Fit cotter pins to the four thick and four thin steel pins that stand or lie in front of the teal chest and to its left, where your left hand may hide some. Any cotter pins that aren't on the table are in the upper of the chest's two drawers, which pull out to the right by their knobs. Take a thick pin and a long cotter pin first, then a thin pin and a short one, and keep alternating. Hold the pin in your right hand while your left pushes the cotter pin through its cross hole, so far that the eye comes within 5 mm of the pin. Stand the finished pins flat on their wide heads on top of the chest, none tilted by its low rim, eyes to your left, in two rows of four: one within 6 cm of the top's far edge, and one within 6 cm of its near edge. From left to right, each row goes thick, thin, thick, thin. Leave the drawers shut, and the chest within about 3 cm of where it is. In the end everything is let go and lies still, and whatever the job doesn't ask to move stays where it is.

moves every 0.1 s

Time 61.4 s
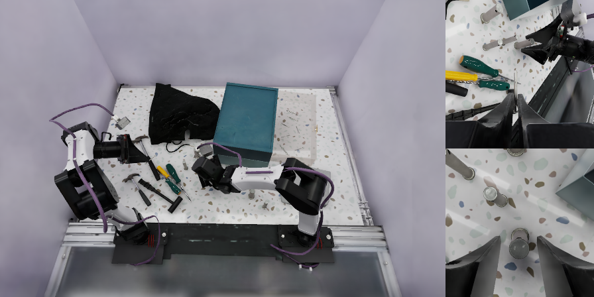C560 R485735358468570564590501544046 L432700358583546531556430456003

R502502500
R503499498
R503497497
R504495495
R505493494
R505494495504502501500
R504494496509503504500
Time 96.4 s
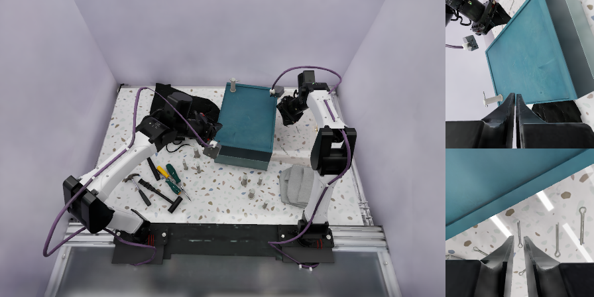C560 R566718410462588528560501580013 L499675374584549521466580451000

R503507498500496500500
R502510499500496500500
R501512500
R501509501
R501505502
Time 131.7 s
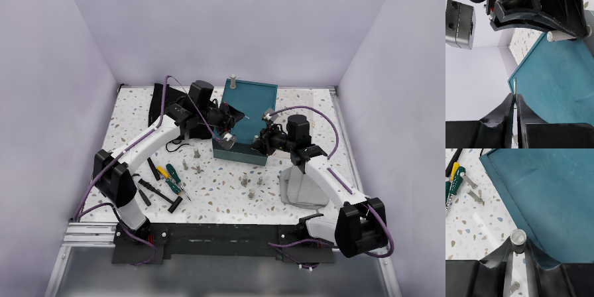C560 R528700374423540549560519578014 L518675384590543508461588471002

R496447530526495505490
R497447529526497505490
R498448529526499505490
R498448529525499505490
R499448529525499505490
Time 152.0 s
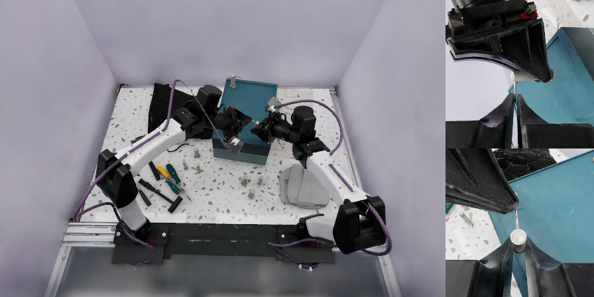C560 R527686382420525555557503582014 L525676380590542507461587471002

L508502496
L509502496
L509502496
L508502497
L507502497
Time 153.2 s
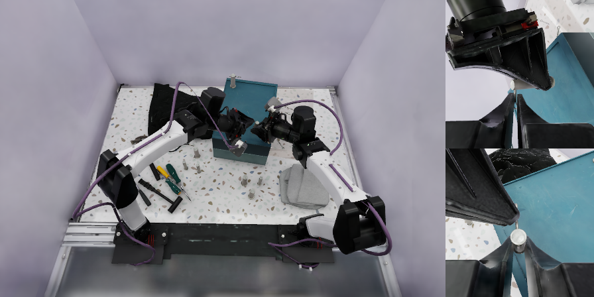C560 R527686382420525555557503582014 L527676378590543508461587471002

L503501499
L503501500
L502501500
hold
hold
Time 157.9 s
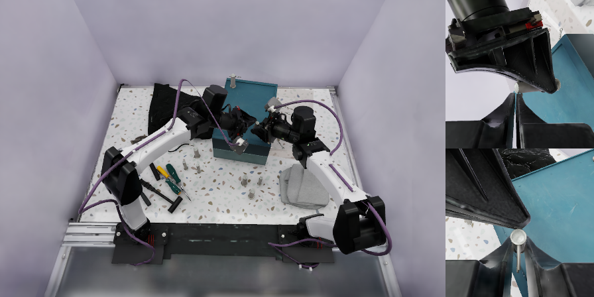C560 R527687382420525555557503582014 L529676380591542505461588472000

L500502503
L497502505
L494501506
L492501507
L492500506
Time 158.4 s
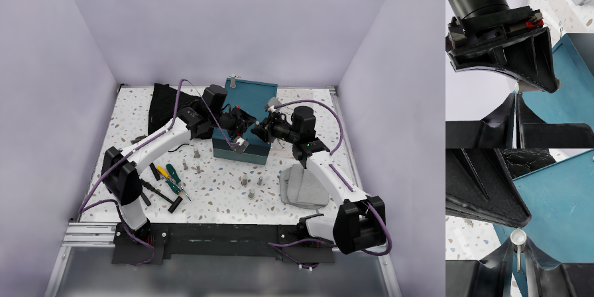C560 R527687382420525555557503582014 L529676381591542505461588471000

L490500507
L490499506
L493499503
L495499501
L497498499
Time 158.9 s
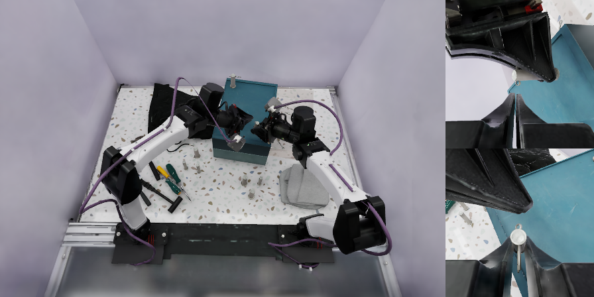C560 R527687382420525555557503582014 L526677383590542506461587470000

L498498499
L498498499
L498498499
L498498499
L498498499
L499498499
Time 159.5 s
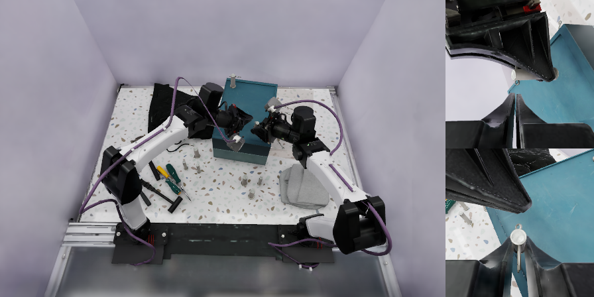C560 R527687382420525555557503582014 L526677383590542505461587471000

L499498499
L499498499
L499498499
L499498499
L499498500
L499498500
L499498500
L500498499
L500498499
L500498499
L500498499
L500498499
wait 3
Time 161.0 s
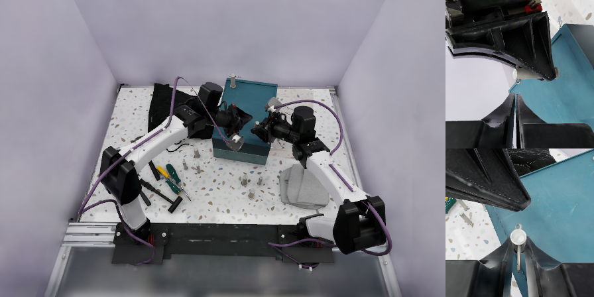C560 R527687382420525555557503582014 L526676383591542506461587471000

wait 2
R505501511499499502490
R510503522498498503490
R512504536499496502490
R510499544501494500490
R505492544504492499490
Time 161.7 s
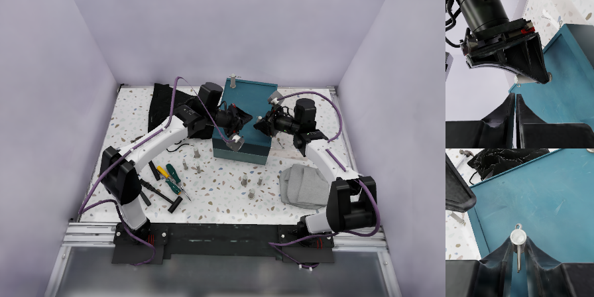C560 R531691393419527552556508583014 L526676383591542506461587471000

R502490543504491499490
R502494541501491499490
R502498541498492500490
R497501540497493499490
R493501538496494498490
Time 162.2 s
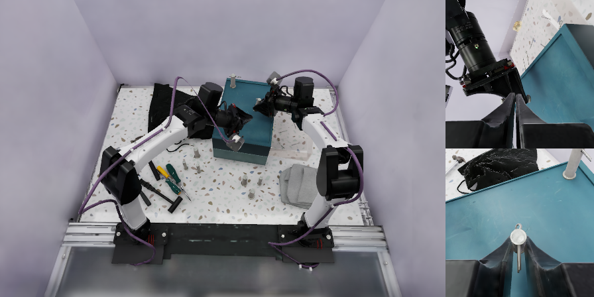C560 R531690412415526545548507587014 L526676383591542506461587471000

R490500537496494497490
R489499537498494495490
R487502536499494492490
R488505534499494491490
R490507519498495492490
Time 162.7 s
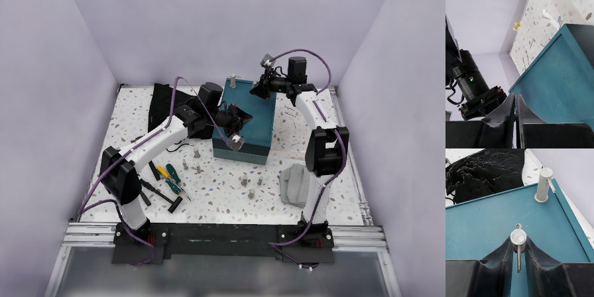C560 R528688431414529542544501590014 L526676383591542506461587471000

R491511516497496492490
R493514513496497492490
R493511518498498492490
R494513515498498493490
R496514508496499494490
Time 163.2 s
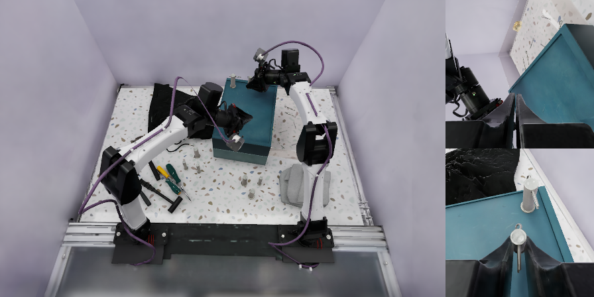C560 R525690440414534538540498592014 L526676383591542506461587471000

R497514504496500495490
R497513502496500496490
R497512500496501496490
R496510501496501497490
R496511501496501497490
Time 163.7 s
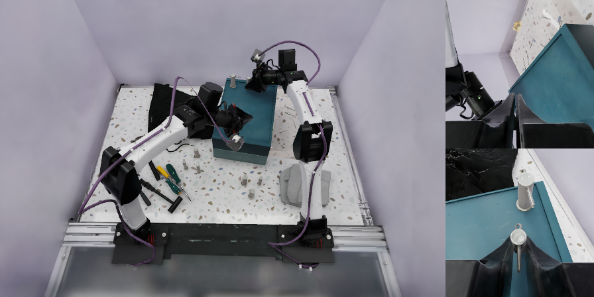C560 R524694442415537538540499592014 L526676383591542506461587471000

R496510502497501497490
R497509501497501498490
R498507499497501498490
R499503498498500498490
R499501497
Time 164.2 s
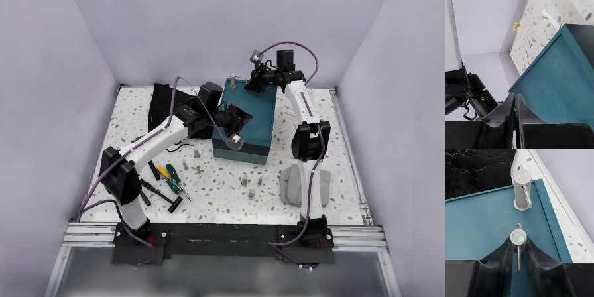C560 R524696443416539538541500591014 L526676383591542506461587471000

R498501497
R499503497
R499502497
R499501498
hold
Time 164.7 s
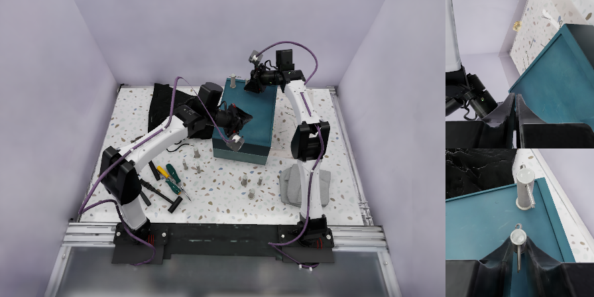C560 R523696442416540537540501591014 L526676383591542506461587471000

hold
hold
hold
hold
L501504498494495504500
L502508495489492508500
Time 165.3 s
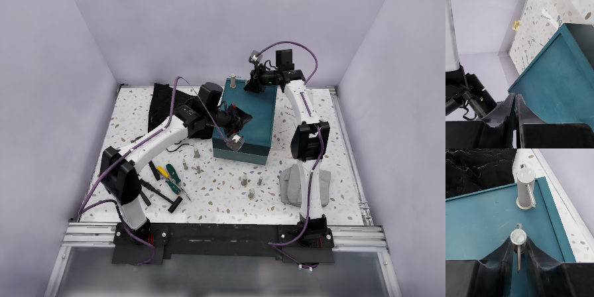C560 R523696442416541537540501591014 L525676383590543506461587469000

L501511494483488511500
L501515493479486512500
L499525494475485513540
L495533495472484513540
L493534495471483513533
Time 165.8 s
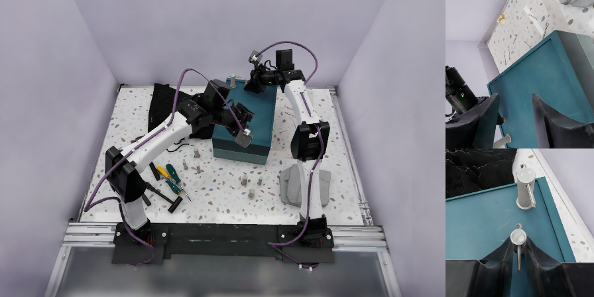C560 R523696442416541537540501591014 L525677380584554509458574447039

L492531494471483513500
L490529495471483513500
L488529496472484513500
L487531495472484513500
L486532494472484513500
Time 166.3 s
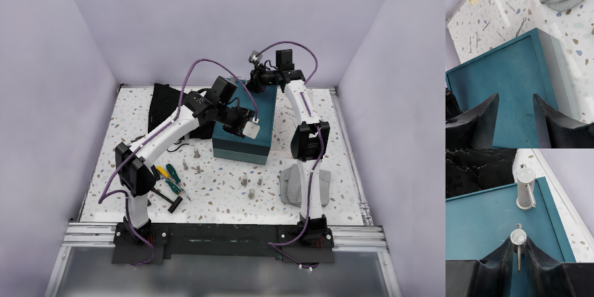C560 R523696442416541537540501591014 L523684379575566505461550423040

L488531492472483513500
L490529492472483513500
L490529492472482512500
L491529493474484511500
L490526493478486510500
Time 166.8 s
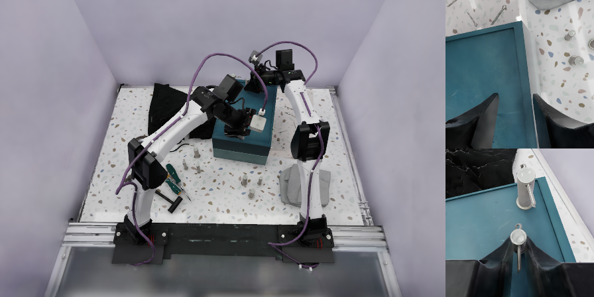C560 R523696442416541537540501591014 L521691377566575498471523407040

L492523496482489508500
L493519498486492506500
L494518499488493505500
L495518500488494504500
L497518500488495504500
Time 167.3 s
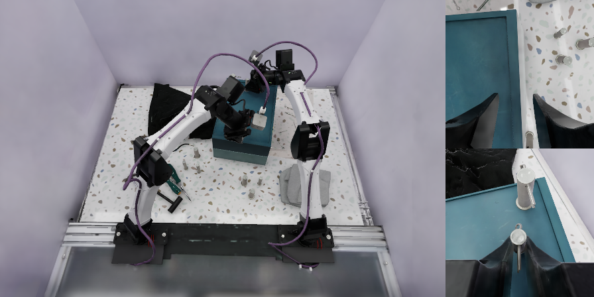C560 R523696442416540537540500591014 L519695376562578494478509403040

L498516500489496503500
L499512499491497502500
L498509497492498501500
L499506497494499501500
L500506498495499500500
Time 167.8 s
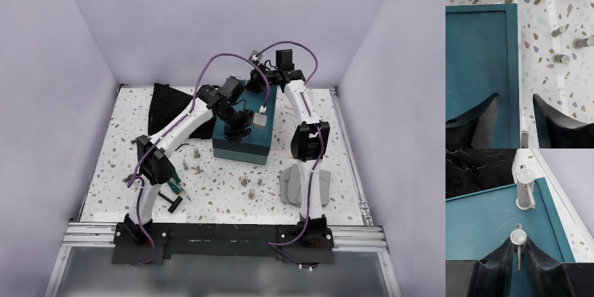C560 R523696442416540537540500591014 L519697376560579492480505402040

L500506499495499500500
L500507499495499500500
L500507499496499501500
L500503499
hold
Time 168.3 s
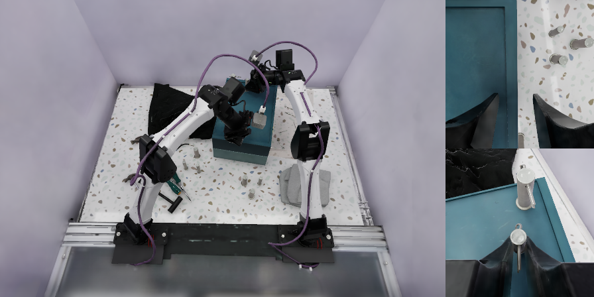C560 R523696442416540537540500591014 L519699376559580488482499402040

L501496499
L501497500
L501498500
hold
hold
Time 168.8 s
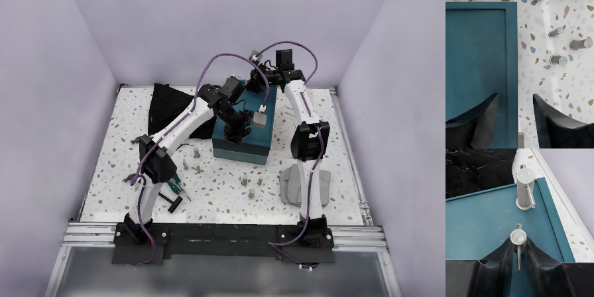C560 R523696442416540537540500591014 L519698376560579489482500402040

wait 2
L501503498
L502507497501501500500
L502510497
L501512498
L501507499
L502505499503501498500
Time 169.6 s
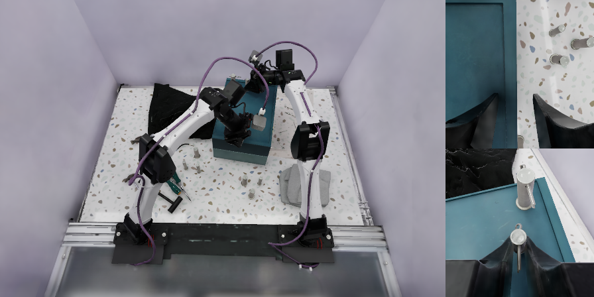C560 R523696442416540537540500591014 L519702376559580488482499402040

L501505496
L501504493
L501505489
L501504487
L501504484
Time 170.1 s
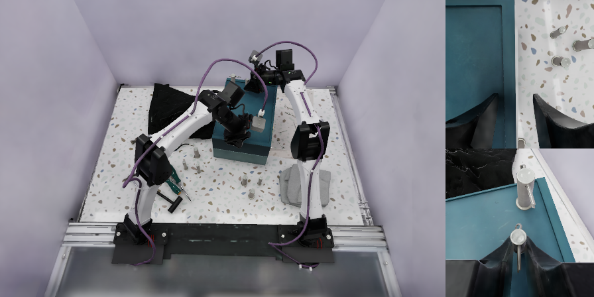C560 R523696442416540537540500591014 L519702375561578490481502402040

L501504482
L499504483
L498504483
L498504484
L498504481498500503500
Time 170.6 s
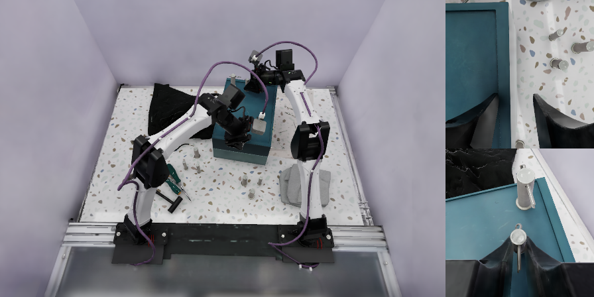C560 R523696442416540537540500591014 L520703374562578491482504402041

L498504478497500503500
L498504478496501503500
L498504479496501502500
L499503480496501502500
L498503479495501502500
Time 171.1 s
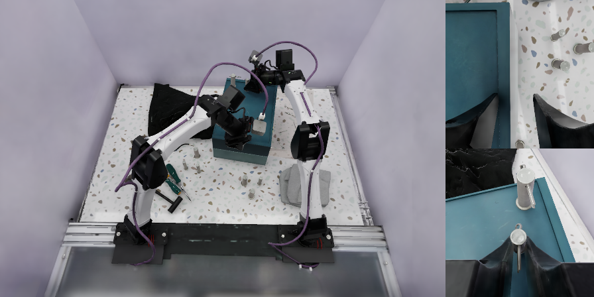C560 R523696442416540537540500591014 L520703374562578493483506402041

L498503479495502503500
L498504479495502503500
L498503480495502502500
L498503481495502502500
L498503481494502502500
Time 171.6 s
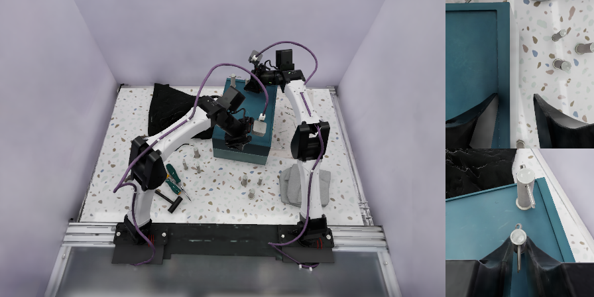C560 R523696442416540537540500591014 L520703374562578495483507402041

L498502480494502502500
L498502480494502502500
L498502481494502502500
L498503482493502502500
L498503483493502502500
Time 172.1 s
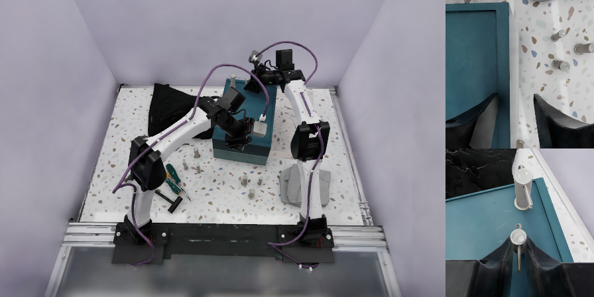C560 R523696442416540537540500591014 L520703373562578495483507402042

L498503483494502502500
L498503480494502502500
L498503477494502502500
L498503475493502502500
L498503472493502502500
L497503472493501502500
L497502473493501502500
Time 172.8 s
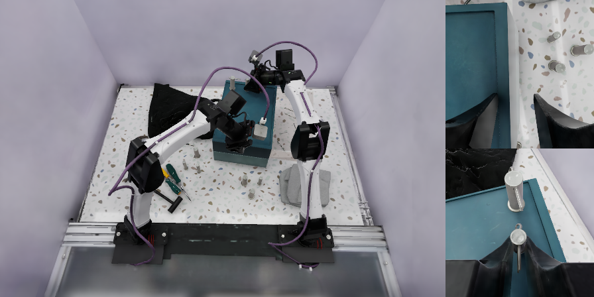C560 R523696442416540537540500591014 L520703370562578495483508402042

L497502476493501502500
L497502480493501502500
L496503483493502502500
L496503484494502502500
L495502491494501502500
L494502497494501502500
L494501502494501502500
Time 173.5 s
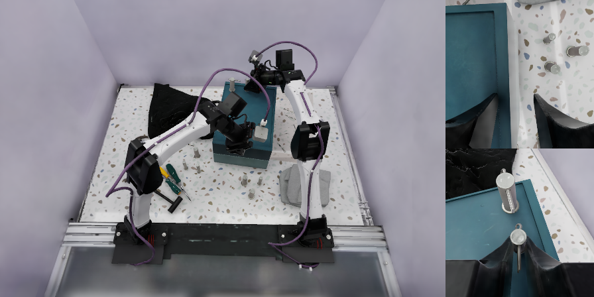C560 R523696442416540537540500591014 L521703368562578495483507402042

L494500507494501502500
L495495505494501502500
L496490503496502501500
L496485502497502500500
L496481502
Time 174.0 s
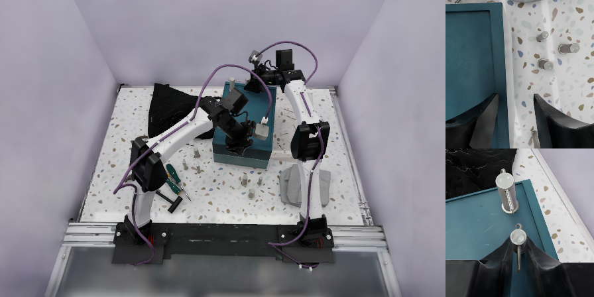C560 R523696442416540537540500591014 L519700366559580488481499402042

L497485504
L500493511503500498500
L501500514504499499500
L502501517505499499500
L503501517505499498500
